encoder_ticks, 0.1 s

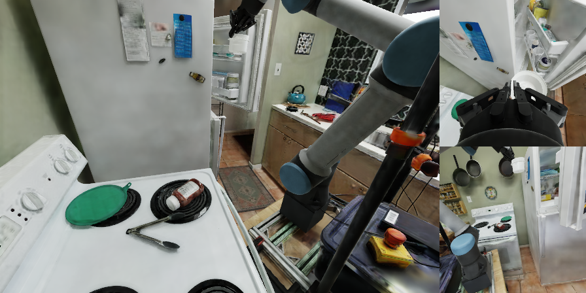R joints -178 -112 88 -111 -89 3, 436 152 629, 72 5 -70, 1 -100 -6, 6. Camera -249 696 539, 71 -53 -46, -57 -82 5
20,771,3049,782,1039,2084,6

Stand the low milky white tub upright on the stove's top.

127,836,3139,628,1031,2085,0
